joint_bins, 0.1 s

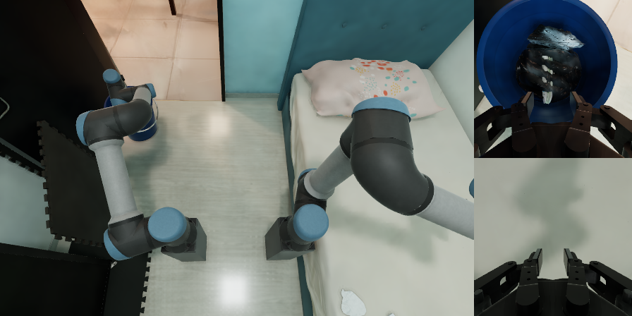R joints -287 -87 104 -107 -90 -47, -13 -766 698, 0 0 -100, -86 -50 0, 30. L joints -162 -21 53 -140 -87 -9, 815 666 388, 28 14 -95, 46 -89 0, 50. Camera -180 34 1493, 47 -3 -88, -2 -100 2

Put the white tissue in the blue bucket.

128 128 128 128 128 128 91 124 116 152 113 129 125 149
